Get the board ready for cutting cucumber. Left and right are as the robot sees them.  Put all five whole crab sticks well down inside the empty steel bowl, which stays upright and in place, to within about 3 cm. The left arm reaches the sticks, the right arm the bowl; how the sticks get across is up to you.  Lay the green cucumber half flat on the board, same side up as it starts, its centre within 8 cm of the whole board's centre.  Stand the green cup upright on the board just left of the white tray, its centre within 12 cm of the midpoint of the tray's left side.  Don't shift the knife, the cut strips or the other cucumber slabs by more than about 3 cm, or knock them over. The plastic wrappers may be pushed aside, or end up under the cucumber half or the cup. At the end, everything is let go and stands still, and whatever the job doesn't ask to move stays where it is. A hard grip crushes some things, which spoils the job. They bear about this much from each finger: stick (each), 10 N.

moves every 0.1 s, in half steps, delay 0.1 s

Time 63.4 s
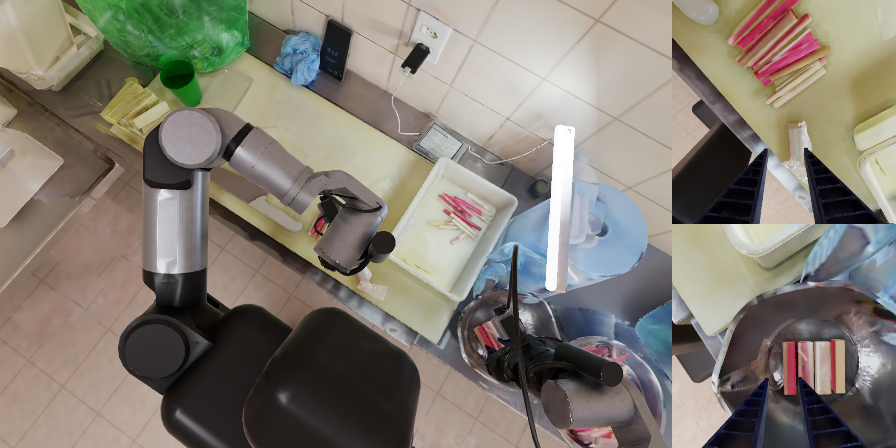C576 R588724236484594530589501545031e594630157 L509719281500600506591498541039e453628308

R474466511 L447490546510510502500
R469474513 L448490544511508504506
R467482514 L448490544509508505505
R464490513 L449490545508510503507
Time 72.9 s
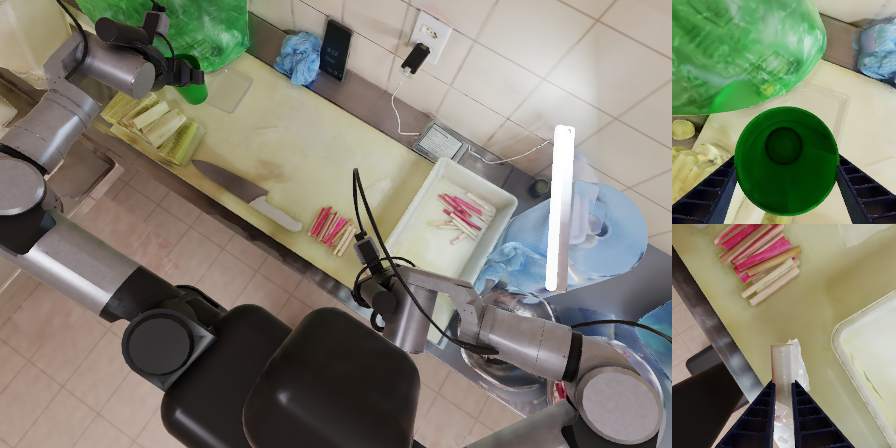C576 R524721270485594531589500546017e586628223 L416702386510582556599500483084e391632287

R537498475 L562496458500514500500
R537498475 L562498458500514500500
R537498475 L561498456500514500500
R537498475 L559498457500514500500
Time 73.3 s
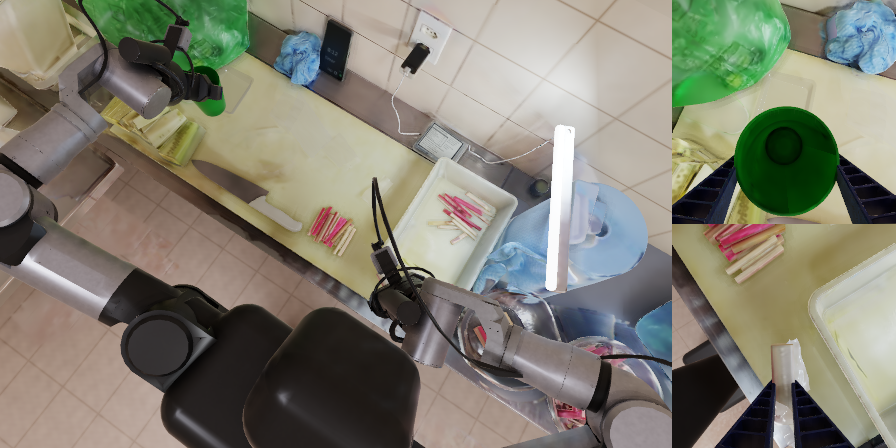C576 R533720264485594531589500546017e592627212 L429702376515582555596500474084e388632284

R537498475 L559498457502514499500
R537498475 L559498457502512499500
R537498475 L559498457500512500500
R537498475 L559498457500514500500
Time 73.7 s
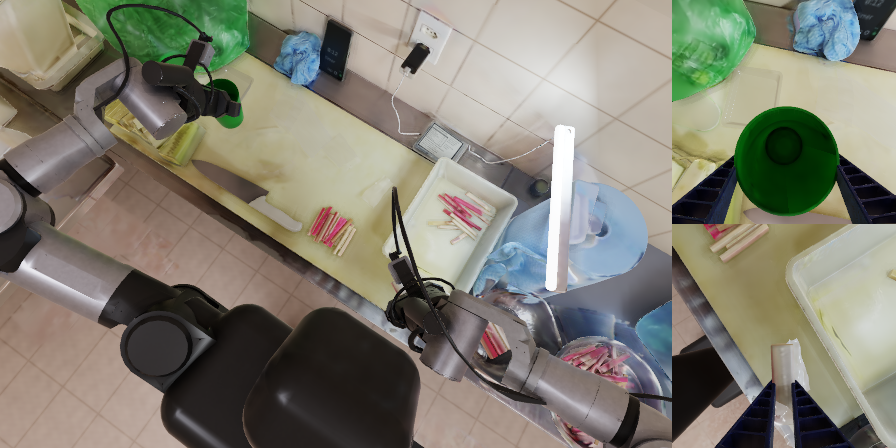C576 R540720260485594531589500546017e595627203 L440701369520582554594499467084e387632282

R537498475 L559498457500514500500
R537498475 L559498457500514500500
R537498475 L559498457500514500500
R537498475 L559500457500514500500
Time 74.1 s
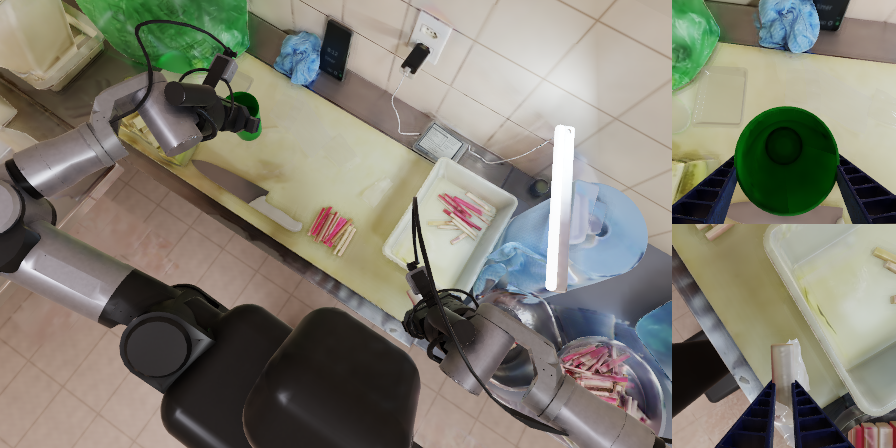C576 R548719255485594531589500546017e598627192 L451701360525582552591499458084e387632283

R538498477 L559500457500514500500
R538498477 L558500456500512500500
R539498479 L558498456501512502500
R539498481 L559498457501514502500
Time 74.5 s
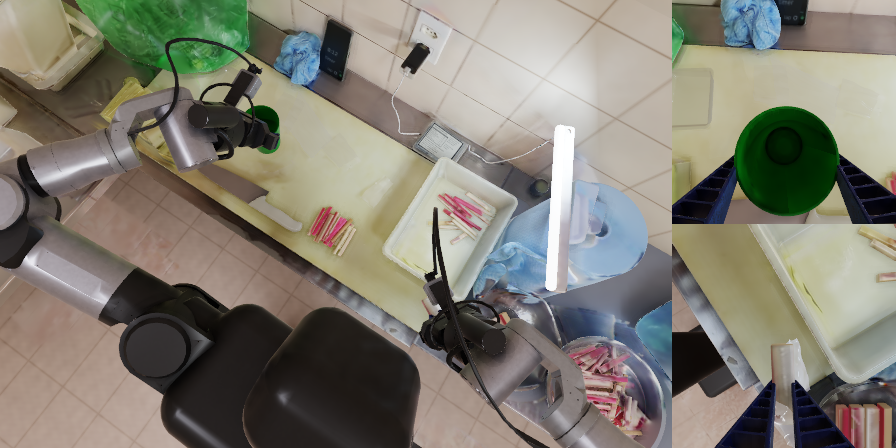C576 R556718250484594530589500546017e598628181 L463701352529582550587499451084e389631285

R541498484 L559498457500514500500
R543498483 L557500456500514500500
R544498485 L557500456500514500500
R545500487 L557500458500514500500
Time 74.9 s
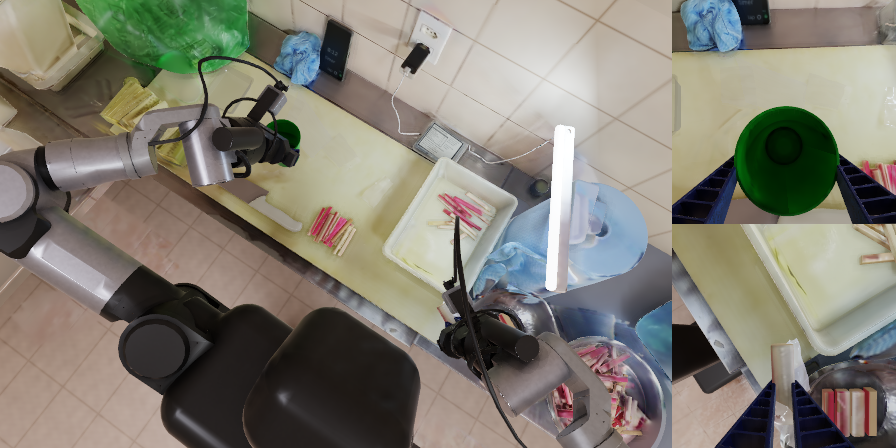C576 R565717247484594530589500546017e597628171 L475701343533582546582499443084e393630289

R545500487 L557498458503514501500
R547498486 L557498456503512501500
R546498489 L557500456500514500500
R547500490 L557500456500514500500
